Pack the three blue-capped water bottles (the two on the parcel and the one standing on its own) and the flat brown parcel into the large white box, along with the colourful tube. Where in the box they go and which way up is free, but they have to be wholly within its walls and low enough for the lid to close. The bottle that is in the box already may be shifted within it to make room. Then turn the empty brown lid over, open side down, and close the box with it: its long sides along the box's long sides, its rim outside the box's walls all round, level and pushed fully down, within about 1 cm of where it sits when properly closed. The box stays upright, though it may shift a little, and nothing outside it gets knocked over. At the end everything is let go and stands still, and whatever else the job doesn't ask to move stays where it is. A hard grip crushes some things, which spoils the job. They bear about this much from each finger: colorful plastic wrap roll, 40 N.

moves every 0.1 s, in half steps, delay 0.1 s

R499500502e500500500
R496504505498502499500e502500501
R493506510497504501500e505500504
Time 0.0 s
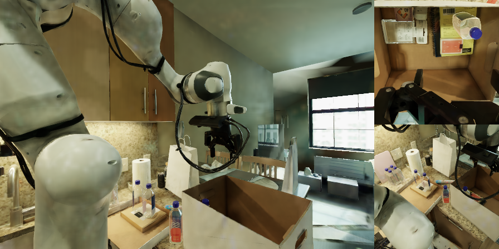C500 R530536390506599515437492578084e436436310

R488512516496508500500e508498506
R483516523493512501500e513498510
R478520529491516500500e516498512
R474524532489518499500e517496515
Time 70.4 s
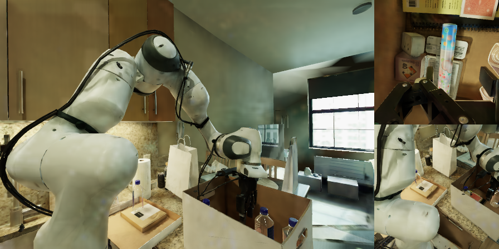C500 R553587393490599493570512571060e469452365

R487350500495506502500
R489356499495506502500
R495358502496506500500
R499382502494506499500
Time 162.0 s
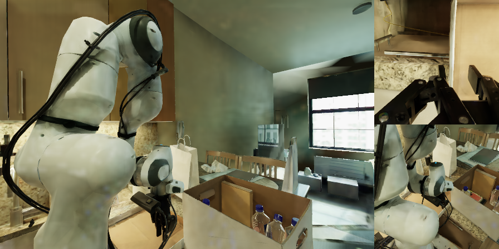C500 R472608395498600498427500569032e456443354

R498498504506498496500
hold
R495498496
R496498494
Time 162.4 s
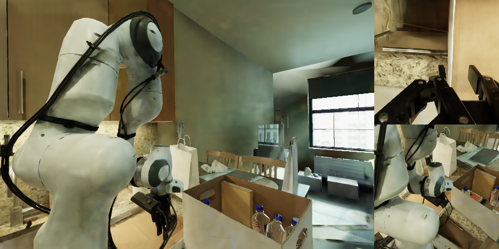C500 R472608396500600500427500568032e455443355

R499498493
R500498496
hold
hold
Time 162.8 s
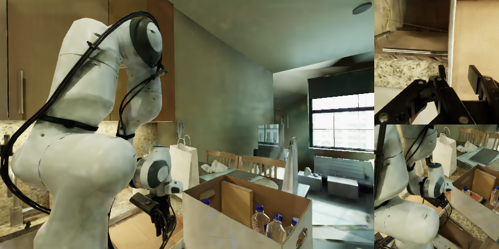C500 R472609395500600500427500568032e455443355

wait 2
R500518500
R499540502
R498568499
R498588499
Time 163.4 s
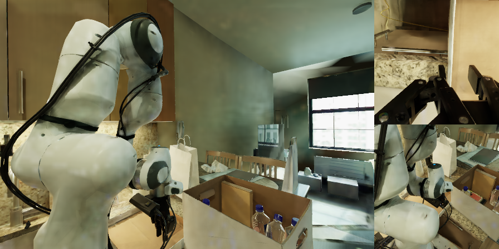C500 R472610395500600502427499568032e457445359

R499594502
R501590507
R504580511
R506570511
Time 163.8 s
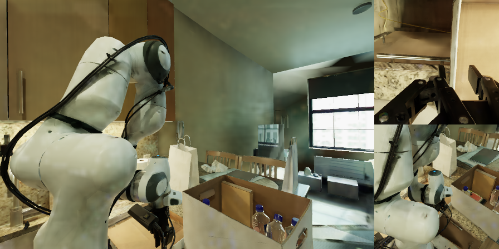C500 R471620394500600501426499568032e460452369

R506560511
R507546510
R505540509
R505536509
